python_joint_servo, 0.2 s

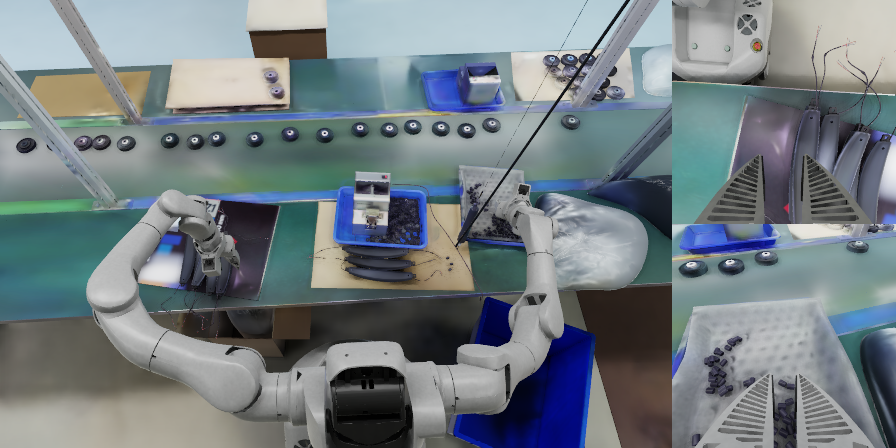R joints -21 -49 -12 -65 55 -51 -8, 682 -580 50, 64 -19 -75, -29 -96 -1, 26. L joints -67 69 134 -90 33 -63 -43, 449 391 119, 2 -1 -100, -7 100 -2, 46. Camera -95 39 1341, 49 0 -87, -4 -100 -2
right.servo_j([-0.370, -0.855, -0.205, -1.134, 0.956, -0.899, -0.145])
right.gripper.move(0.026)
left.servo_j([-1.167, 1.196, 2.332, -1.562, 0.584, -1.098, -0.743])
left.gripper.move(0.046)

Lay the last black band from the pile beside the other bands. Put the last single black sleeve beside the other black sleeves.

right.servo_j([-0.327, -0.838, -0.239, -1.074, 0.927, -0.873, -0.112])
right.gripper.move(0.027)
left.servo_j([-1.148, 1.199, 2.304, -1.511, 0.684, -1.172, -0.659])
left.gripper.move(0.048)
